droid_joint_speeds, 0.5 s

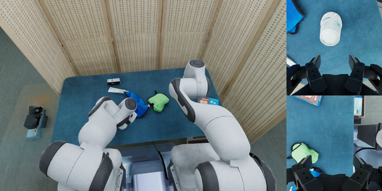R joints 0 -40 0 -153 0 113 45, 336 -252 320, 1 1 -100, -100 1 -1, 85. L joints 1 -29 -27 -170 26 147 32, 332 186 170, 26 37 -89, -84 54 -2, 59. Camera -194 5 1187, 56 -1 -83, -5 -100 -2

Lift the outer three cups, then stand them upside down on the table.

[0.00, 0.00, 0.00, 0.00, 0.00, 0.00, 0.00, 0.00, 0.50, 0.28, -0.60, 0.06, 0.80, 0.19, -0.67, 0.31]
